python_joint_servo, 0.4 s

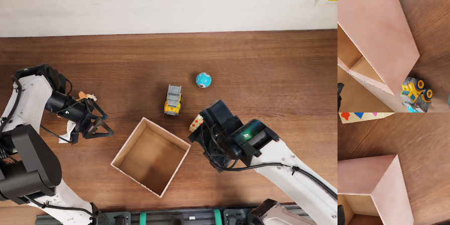R joints 34 76 56 -56 -10 81, 203 -79 130, 11 29 -95, -71 -65 -28, 87. L joints 13 112 86 -89 38 -104, 291 212 136, -18 -68 -71, 74 38 -56, 93. Camera 68 27 788, 37 -1 -93, -4 -100 0
right.servo_j([0.587, 1.329, 0.979, -0.976, -0.175, 1.410])
right.gripper.move(0.087)
left.servo_j([0.230, 1.954, 1.495, -1.555, 0.658, -1.821])
left.gripper.move(0.093)

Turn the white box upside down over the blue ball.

right.servo_j([0.565, 1.141, 0.799, -0.920, -0.452, 1.502])
